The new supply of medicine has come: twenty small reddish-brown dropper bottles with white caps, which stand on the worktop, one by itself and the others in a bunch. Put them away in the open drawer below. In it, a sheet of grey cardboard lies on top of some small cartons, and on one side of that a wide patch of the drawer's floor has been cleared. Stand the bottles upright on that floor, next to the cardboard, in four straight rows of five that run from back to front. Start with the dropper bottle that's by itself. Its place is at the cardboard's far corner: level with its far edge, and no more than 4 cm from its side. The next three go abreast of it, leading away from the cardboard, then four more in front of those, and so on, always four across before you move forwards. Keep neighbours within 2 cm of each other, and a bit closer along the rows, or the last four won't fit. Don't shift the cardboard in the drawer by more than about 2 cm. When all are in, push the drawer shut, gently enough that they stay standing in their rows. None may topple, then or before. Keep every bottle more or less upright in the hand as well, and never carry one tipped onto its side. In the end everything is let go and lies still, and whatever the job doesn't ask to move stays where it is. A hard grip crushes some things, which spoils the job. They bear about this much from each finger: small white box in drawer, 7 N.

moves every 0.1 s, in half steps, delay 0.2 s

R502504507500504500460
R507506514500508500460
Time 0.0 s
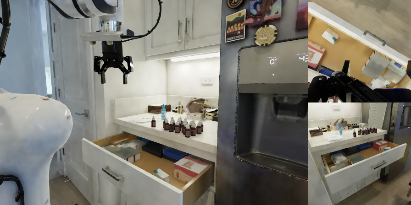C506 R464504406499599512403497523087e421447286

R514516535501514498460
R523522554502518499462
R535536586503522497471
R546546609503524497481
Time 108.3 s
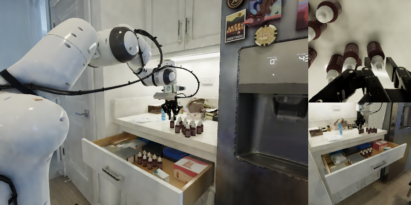C506 R531557494510598515418500558029e464473383

R499498498498500499475
R499498498500500500481
R500498500500500500481
R500498500501500498481
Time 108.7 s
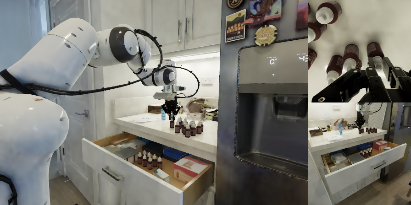C506 R531557494509599514418500558019e464473383

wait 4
R502496499
R502492499
R501480498
R501468498
R494452490
R489442480
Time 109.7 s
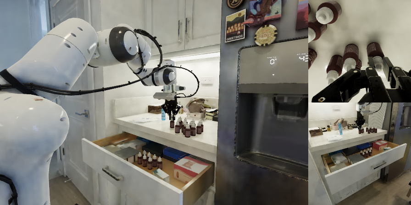C506 R531556494510598515418500558019e463472383

R467450446498502501490
R448462414496504501490
R422484374496506501490
R402498346498508499490
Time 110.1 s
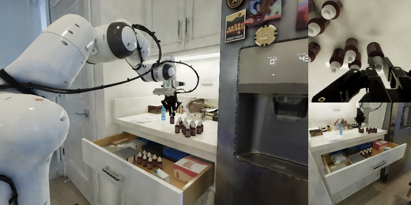C506 R528549490510598515419499559019e460465377

R390524328498508499490
R385546318500508500490
R390586328501508498490
R402614346501508498490
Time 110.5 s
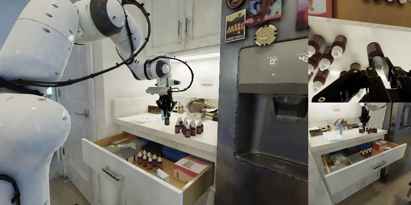C506 R516552471510599513423500563019e453453366

R420640380503508497490
R439654409503506497490
R461648444503506497490
R477638469503506497490
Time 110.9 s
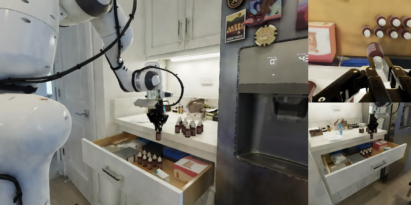C506 R506569455510599512426500567019e450448359

R492618492503504495490
R498606506503504497490
R501588513
R500576516
